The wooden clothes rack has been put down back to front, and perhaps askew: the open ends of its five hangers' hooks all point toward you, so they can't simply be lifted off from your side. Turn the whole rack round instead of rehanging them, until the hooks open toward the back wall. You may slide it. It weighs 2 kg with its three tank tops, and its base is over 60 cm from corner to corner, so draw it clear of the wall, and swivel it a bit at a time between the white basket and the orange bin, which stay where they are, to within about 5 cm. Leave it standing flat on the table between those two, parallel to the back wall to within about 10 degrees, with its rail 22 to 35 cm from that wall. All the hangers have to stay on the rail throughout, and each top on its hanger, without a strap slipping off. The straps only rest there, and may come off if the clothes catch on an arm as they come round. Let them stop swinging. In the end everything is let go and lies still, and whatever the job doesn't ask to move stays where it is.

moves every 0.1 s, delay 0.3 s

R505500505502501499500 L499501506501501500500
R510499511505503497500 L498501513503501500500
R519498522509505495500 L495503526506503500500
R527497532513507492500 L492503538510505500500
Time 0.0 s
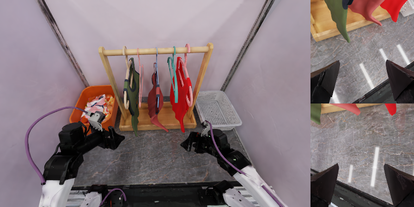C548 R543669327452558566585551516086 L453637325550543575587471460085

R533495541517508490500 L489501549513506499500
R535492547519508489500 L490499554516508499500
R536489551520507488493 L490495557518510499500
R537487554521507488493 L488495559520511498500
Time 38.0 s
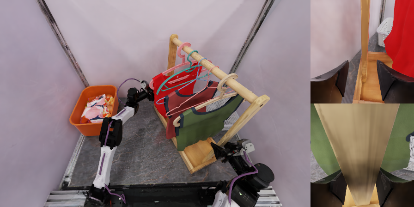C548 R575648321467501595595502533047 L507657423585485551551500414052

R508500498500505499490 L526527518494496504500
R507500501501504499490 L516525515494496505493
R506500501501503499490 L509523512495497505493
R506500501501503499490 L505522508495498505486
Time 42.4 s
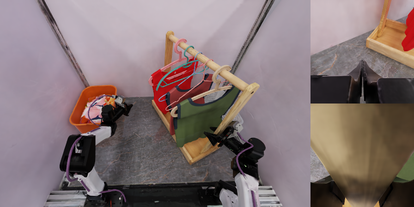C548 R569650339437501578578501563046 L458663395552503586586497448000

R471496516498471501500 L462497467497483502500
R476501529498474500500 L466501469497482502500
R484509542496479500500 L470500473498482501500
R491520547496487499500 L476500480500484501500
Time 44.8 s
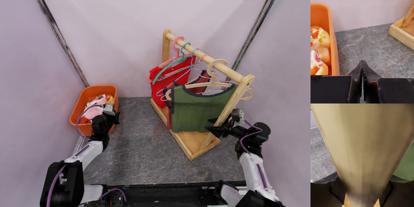C548 R567640342415498552552499585047 L439663380519510598598500481000

R489497499500495500500 L500497500
R489497499500495500500 L500498500
R489497499499495500500
R489497499499495500500
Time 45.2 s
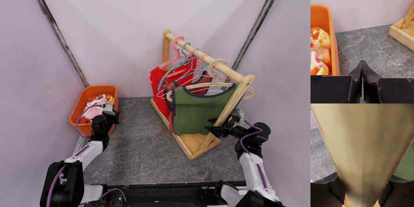C548 R567640342415498552552499585047 L439662380519510598598500481000

R489497499499495500500
R489497499500495500500
R489497499500495500500
R489497499500495500500
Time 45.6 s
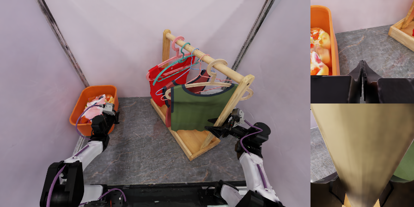C548 R567640342415498552552499585047 L439662380519509598598500481000

R489497499499495500500
R489497499499495500500
R489497499499495500500
R489497499500495500500
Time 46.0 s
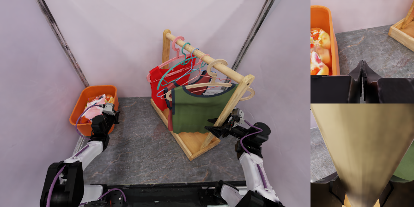C548 R567640342415498552552499585047 L439662380519509598598500481000

R489497499500495500500
R489497499500495500500
R489497499499495500500
R489497499500495500500
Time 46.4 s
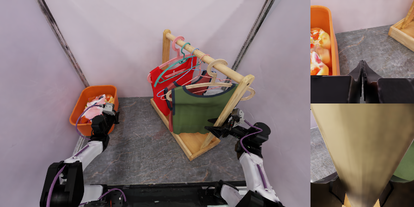C548 R567640342415498552552500585047 L439662380519509598598500481000

R489497499499495500500
R489497499500495500500
R489497499500495500500
R489497499500495500500
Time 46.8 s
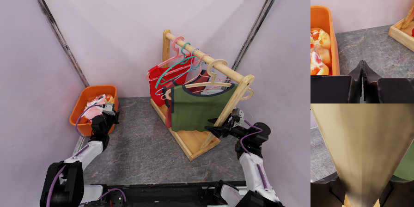C548 R567640342415498552552500585047 L439662380519509598598500481000

R489497499499495500500
R489497499499495500500
R489497499500495500500
R489497499500495500500
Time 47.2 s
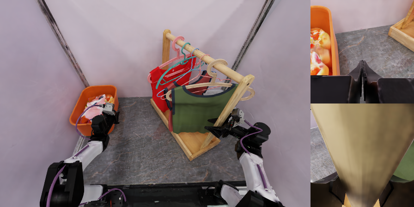C548 R567640342415498552552500585047 L439662380519509598598500481000

R489497499500495500500
R489497499499495500500
R489497499500495500500
R489497499500495500500
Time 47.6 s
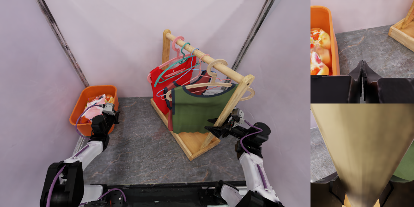C548 R567640342415498552552500585047 L439662380519509598598500481000

R489497499499495500500
R489497499500495500500
R489497499500495500500
R489497499500495500500
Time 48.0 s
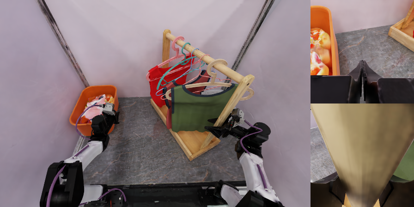C548 R567640342415498552552500585047 L439662380519509598598500481000

R489497499500495500500
R489497499499495500500
R489497499500495500500
R489497499500495500500
R489497499500495500500
R489497499500495500500
R489497499500495500500
R489497499500495500500
R489497499500495500500
R489497499500495500500
R489497499499495500500
R489497499500495500500
R489497499500495500500
R489497499499495500500
R489497499499495500500
R489497499500495500500
R489497499500495500500
R489497499500495500500
R489497499499495500500
R489497499500495500500
R489497499500495500500
R489497499499495500500
R489497499500495500500
R489497499500495500500
R489497499500495500500
R489497499500495500500
R489497499500495500500
R489497499499495500500
R489497499500495500500
R489497499500495500500
R489497499499495500500
R489497499499495500500
R489497499499495500500
R492500500499502500514 L497498500500500500530
R495503501498510500507 L494496501501500500530
R497506502497516501500 L488492502501500500524
R498511501496519501500 L483489503502500499500
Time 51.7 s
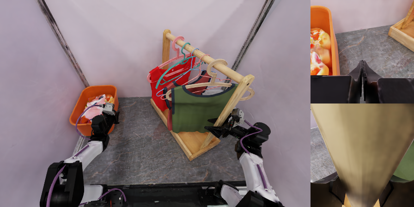C548 R567640342415498552553499585048 L439662380519509598598500481003

R500515502494520502500 L480486504
R501523501491520504500 L480486503502501499500
R501526501489519505493 L480486503501502499510
R501528500488519505493 L480489502500502499510
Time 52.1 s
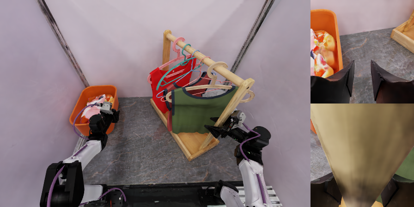C548 R568638344428496569569494572056 L435659381518507598598500482029

R495525498488512504488 L480489502500502499514
R490523495489505503491 L480491502499502498508
R477522490489499503494 L481493502499503498510
R468521485490497502500 L481494502498503498506
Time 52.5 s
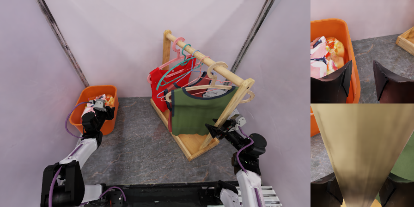C548 R571639344448494585585495552050 L427652383516502599599501484040

R454522479491495502500 L484498502497503497500
R443524474490492501500 L486502503496503497500
R449524477489490500506 L491508503495503496500
R451522479490491499500 L492512503494502496500
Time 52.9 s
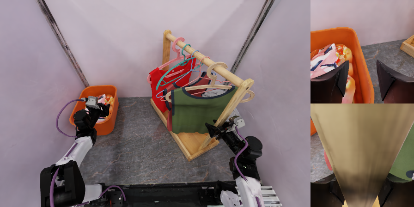C548 R570640344460494591591498540047 L420645383516497599599503484051

R454524481489494498500 L493514503494502496500
R460522483490494498500 L494515502494502496500
R453522480491492497500 L496516502494501496500
R455522482491494496500 L498517502494501496500
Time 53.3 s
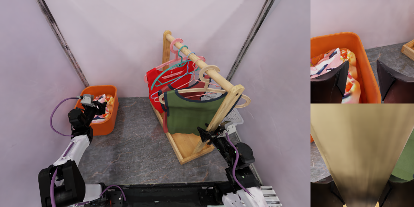C548 R558639339460492591592500540045 L416641384517495598598504483051

R460521484492494496500 L499517502494501496500
R451520483492492495500 L499517502494501496500
R451517485493494496500 L499517502494501497500
R451515485494493496500 L499516502494501497500
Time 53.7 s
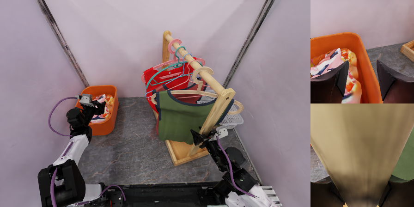C548 R548640334462494592592502538045 L415641384517495598598503483051

R442513482495490496500 L499511501496500498500
R441509483496491497500 L499504500
R444506483497490498500
R438505483497489498500
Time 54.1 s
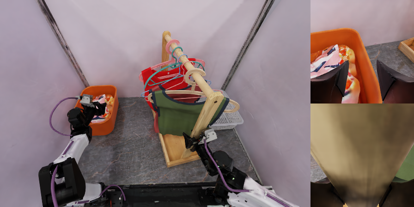C548 R539643332466497594594502534044 L415645384518499598598500482051

R439502484498490498500
R442501485498489498500
R437499484498488498500
R436498485499488499500
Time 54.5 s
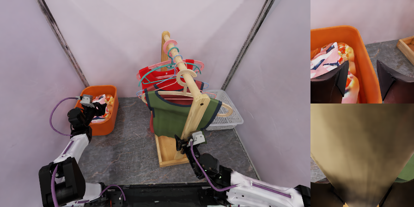C548 R528645330470499595595501530044 L415646384518500598598499482051

R440500485499487498500
R435498485499487499500
R433499485499486497500
R437500485499486497500
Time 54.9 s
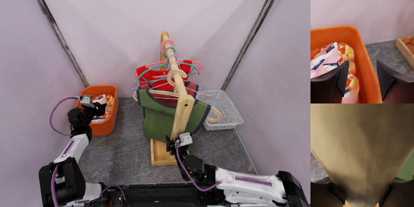C548 R517645329474500597597502526045 L415646384518500598598499482051

R433499486499485497500
R431500486499485497500
R434499486499485497500
R431499486500484497500
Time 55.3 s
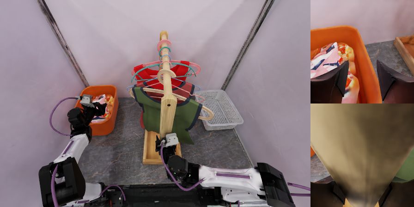C548 R505646329478500597597502522045 L415646384518500598598499482051

R430499486500484497500
R434500486500484497500
R431500477500482497500
R433499470500481497500
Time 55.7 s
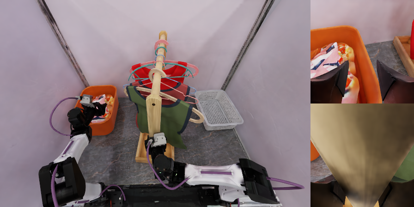C548 R494646330480500598598502520045 L415646384518500598598499482051

R436499466500480497500
R441499458500479497500
R449500453500478497500
R454499451500477497500
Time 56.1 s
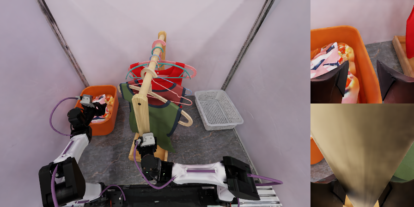C548 R484646330483500599598501517045 L415646384518500598598499482051

R456499451500477497500
R457500453500477497500
R459499457500478497500
R459500459500478497500
